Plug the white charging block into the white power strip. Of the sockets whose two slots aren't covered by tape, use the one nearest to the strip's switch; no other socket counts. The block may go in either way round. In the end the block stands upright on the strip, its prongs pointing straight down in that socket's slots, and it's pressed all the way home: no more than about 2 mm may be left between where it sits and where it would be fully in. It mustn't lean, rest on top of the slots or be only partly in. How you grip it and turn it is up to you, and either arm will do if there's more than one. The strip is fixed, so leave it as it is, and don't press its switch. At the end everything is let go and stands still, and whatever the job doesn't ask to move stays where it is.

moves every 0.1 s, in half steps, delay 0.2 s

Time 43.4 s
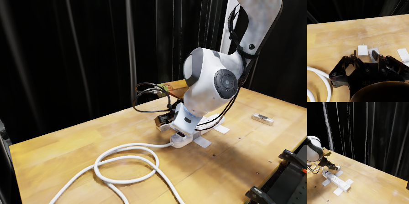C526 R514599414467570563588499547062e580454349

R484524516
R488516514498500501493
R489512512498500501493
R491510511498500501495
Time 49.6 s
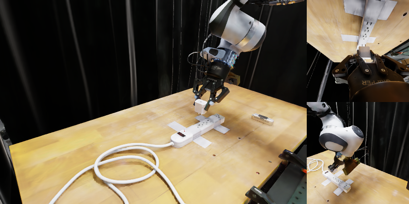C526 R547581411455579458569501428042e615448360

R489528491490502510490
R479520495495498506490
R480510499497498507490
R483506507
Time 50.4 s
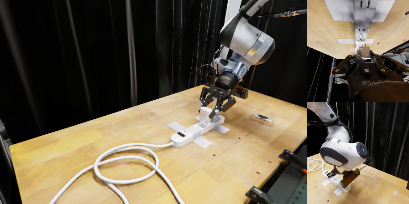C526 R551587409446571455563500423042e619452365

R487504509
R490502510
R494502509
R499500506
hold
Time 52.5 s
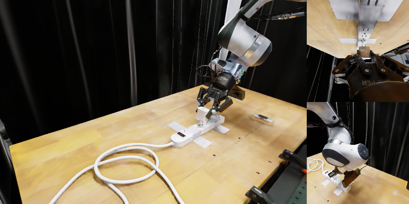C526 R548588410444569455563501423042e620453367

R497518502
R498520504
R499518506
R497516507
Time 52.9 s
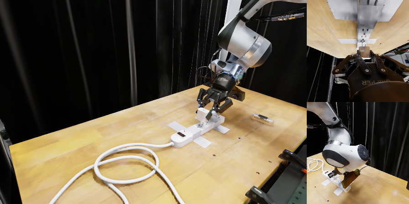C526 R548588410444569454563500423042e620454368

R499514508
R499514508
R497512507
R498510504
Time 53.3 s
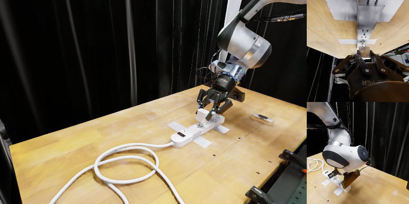C526 R548589410444569454563500422042e620454368

R500506503
R503502500
R504500502
hold
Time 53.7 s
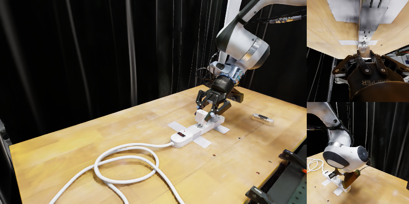C526 R547591410444570455563501423042e620455369

hold
hold
hold
hold
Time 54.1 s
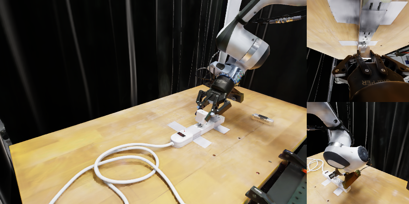C526 R548591411444570455563501423042e619455369

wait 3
R500500497
R500502497
R500504497
R500506497
R500510497
R500512497
R500516497
R500518500
R500520500
R500522500
R500522500
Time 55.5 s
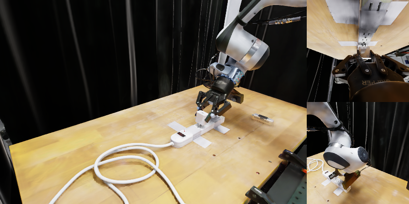C526 R548592410444570455563500423042e619456370

R500520500
R502518499
R502516499
R502516499
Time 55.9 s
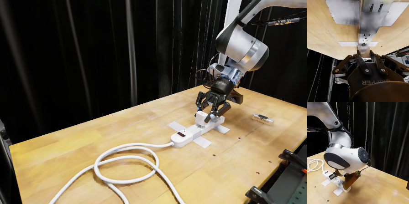C526 R548592410444570455563501423042e619456370

R502516499
R502516499
R502516499
R502516499
R502516499
R502522499
R502530499
R502534499
R502538499
R502544499
R502548499
R502548499
R502546499
R500540500
R500532500
R500528500
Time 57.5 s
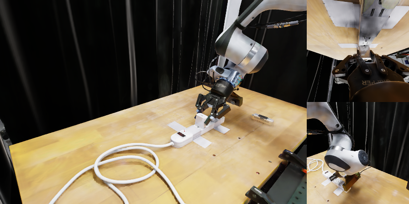C526 R548595411444569454564501423042e619458371

R500528500
R500528500
R500528500
R500528500
R500528500
R500528500
R500528500
R500528500
R500528500
R500514500500500497527
R500500500500500497528
R500500500500500497528
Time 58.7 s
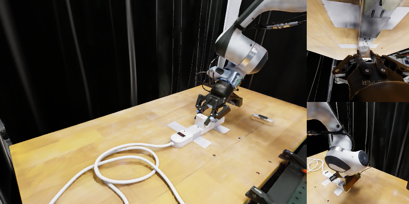C526 R548595411444569454564501423042e619458372

R498494501500502497521
R497490502502502499512
R498486504
R507470510
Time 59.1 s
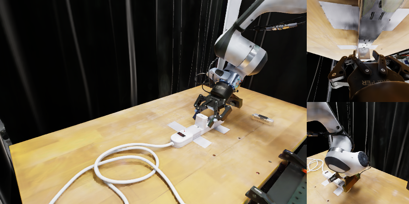C526 R548597410445570454564500423066e619459372

R516454516
R527422525
R538394530
R539384524
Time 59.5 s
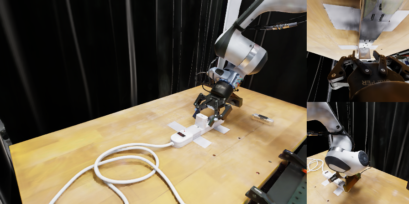C526 R549596412445570455564501423070e619458371

R537386518
R526410506
R518432497495502496500
R511456492493502497500
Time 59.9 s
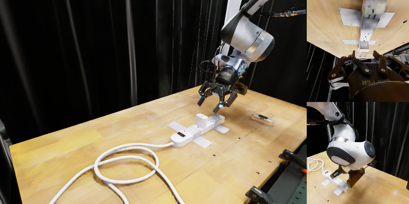C526 R553583417444571456564503423070e621453367

R509470489493502497500
R509476489493502497500
R509478489493502497500
R508478490493502497500
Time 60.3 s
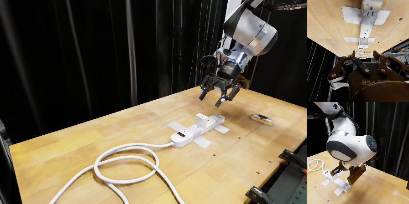C526 R554579417445571456564503423070e621450364

R508478490494502499500
R507480493
R507482495
R502490496
R499496496
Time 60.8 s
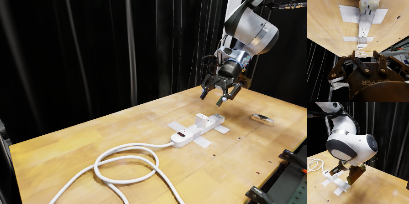C526 R555577417445570455564501423070e621450363

R498502494
R498504494
R499504496
hold
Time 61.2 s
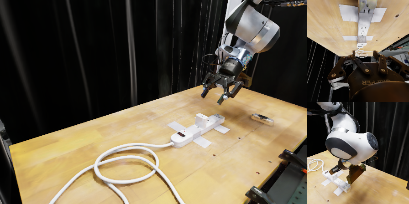C526 R555576417445570455563501423070e621449362

hold
R501502504
R501502504
R498502504
R498502504
R498502504
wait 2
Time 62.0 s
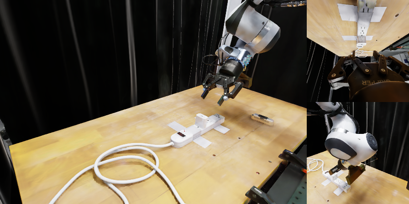C526 R555576416444570455563500423070e622449362

hold
hold
hold
hold
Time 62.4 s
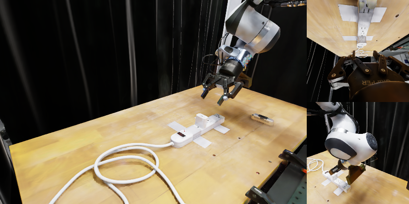C526 R555576416445570455563501423070e621449362

hold
hold
hold
hold
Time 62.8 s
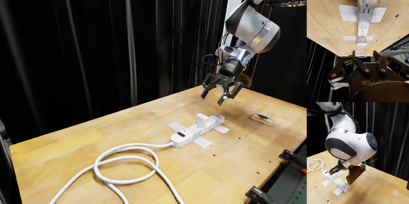C526 R555576416445570455563501423070e621449362

hold
hold
hold
hold
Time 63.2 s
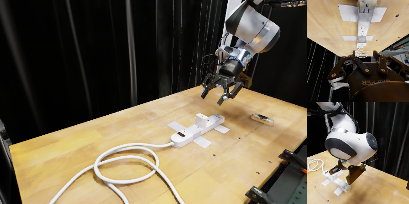C526 R555576416445570455563501423070e621449362

done
